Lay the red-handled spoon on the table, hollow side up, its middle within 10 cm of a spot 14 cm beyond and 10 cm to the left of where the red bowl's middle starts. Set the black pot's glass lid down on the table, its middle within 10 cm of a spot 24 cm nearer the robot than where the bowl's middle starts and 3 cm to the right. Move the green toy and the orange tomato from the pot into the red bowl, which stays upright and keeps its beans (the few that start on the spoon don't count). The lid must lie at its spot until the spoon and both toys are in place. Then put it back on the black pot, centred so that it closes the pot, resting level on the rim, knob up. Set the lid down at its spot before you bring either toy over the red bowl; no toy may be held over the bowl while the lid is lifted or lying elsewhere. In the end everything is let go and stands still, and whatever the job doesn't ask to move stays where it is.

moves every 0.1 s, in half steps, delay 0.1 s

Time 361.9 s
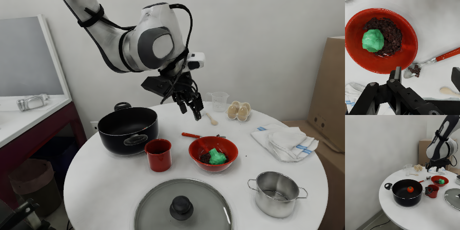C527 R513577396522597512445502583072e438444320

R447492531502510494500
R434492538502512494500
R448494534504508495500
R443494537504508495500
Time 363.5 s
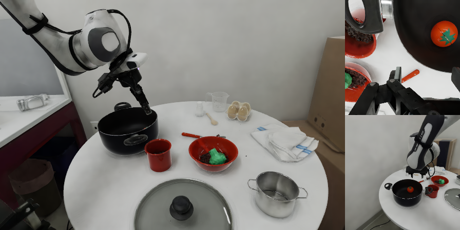C527 R471575414526596509464501593072e412444326

R460534560502512491500
R458548566503516490500
R472566564504516491500
R489574559504514491500
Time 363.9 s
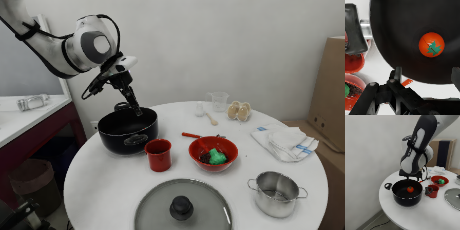C527 R464579418528596508470501595072e407447329

R506574549503512492500
R515568546505510494500
R514556545505508494500
R514544545505504496500
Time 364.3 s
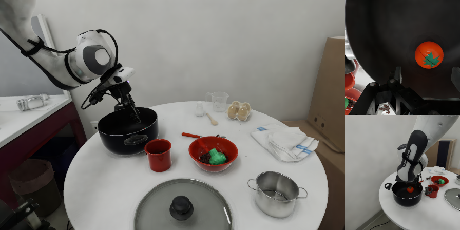C527 R463589420531595505477502597072e405455334

R515536541505504496500
R514530538505502496500
R514528535507502498500
R512528534507502498500
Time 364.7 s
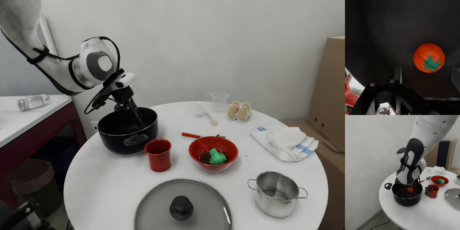C527 R464593421532595504480502598072e404459337

R512528534506502499500
R511528536506500499500
R509522534506500499500
R505518534506498499500
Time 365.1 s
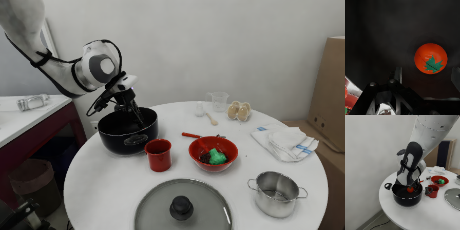C527 R465595422533594504481503598072e405461338

R501514533506498499500
R499512532506498499500
R499512532506498499500
R499512529506498499500
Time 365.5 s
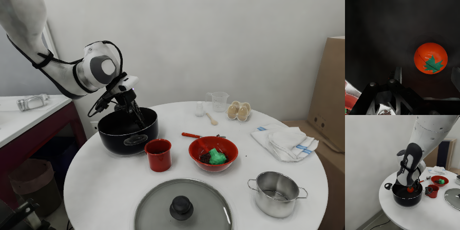C527 R466596422533594504481502598072e405463338

R498512526
R500510520
R500506513
R501502506
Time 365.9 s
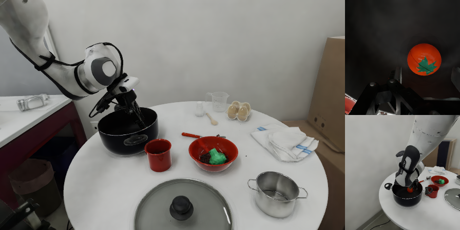C527 R465598426533594506481501598072e404465339

hold
R501494498
R500494497
R501494496
